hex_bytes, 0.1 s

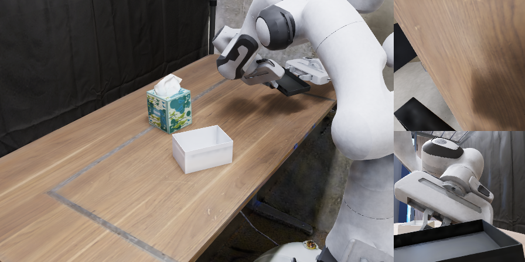R 377 582 1469, -88 -6 -48, -48 1 88, 67. L 280 583 1359, 73 68 1, -44 46 77, 0. Camera 701, 0 50 87, 100 0 0

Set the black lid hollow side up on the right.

77680080880A76D80C22384F83B869750871861FFF
